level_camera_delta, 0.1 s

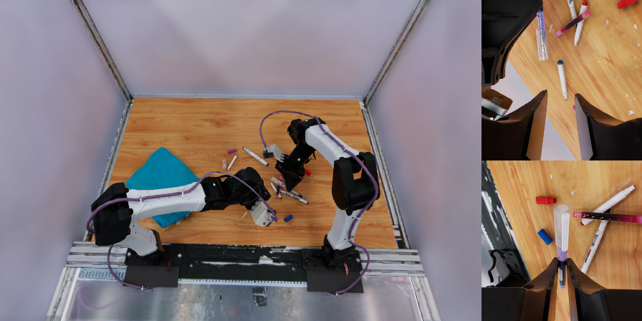R 159 876 407, -45 82 -35, 23 49 84, 9. L 48 827 389, 61 71 34, -56 70 -45, 31. Camera 970, -1 86 51, 100 1 0

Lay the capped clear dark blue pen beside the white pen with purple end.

R602505503535474469491 L472501517505491509501
